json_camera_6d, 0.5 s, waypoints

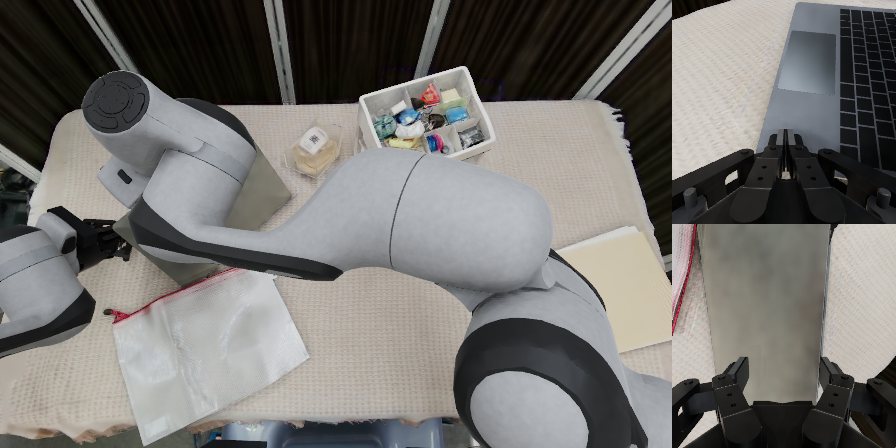R -263 -76 720, -13 14 98, -71 -70 1, 62. L -427 9 844, 40 -33 86, 83 52 -19, 1. Camera 831, 0 -34 -94
{"right": {"position": [-0.263, -0.076, 0.720], "rotation": [-0.694, 0.694, -0.192, -0.709, -0.705, 0.012], "gripper": 0.062}, "left": {"position": [-0.427, 0.009, 0.844], "rotation": [0.387, -0.787, -0.481, 0.831, 0.523, -0.188], "gripper": 0.001}}

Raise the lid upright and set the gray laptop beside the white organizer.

{"right": {"position": [-0.214, -0.040, 0.686], "rotation": [-0.687, 0.691, -0.224, -0.721, -0.687, 0.088], "gripper": 0.028}, "left": {"position": [-0.428, 0.012, 0.852], "rotation": [0.389, -0.791, -0.472, 0.833, 0.521, -0.187], "gripper": 0.000}}
